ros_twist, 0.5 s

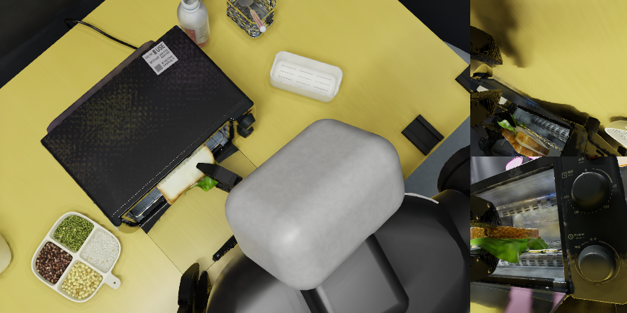R 285 66 105, 79 61 -2, -7 6 -100, 23. L 100 163 38, 75 -52 -42, 57 17 81, 35. Camera 92 85 1173, 17 -8 -98, -44 -90 0

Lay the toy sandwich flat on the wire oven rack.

right_twist: {linear: {x: 0.002, y: 0.001, z: -0.006}, angular: {x: 0.01, y: -0.01, z: 0.00}}
right_gripper: {position: 0.038}
left_twist: {linear: {x: 0.000, y: 0.000, z: 0.000}, angular: {x: 0.00, y: 0.00, z: 0.00}}
left_gripper: {position: 0.033}
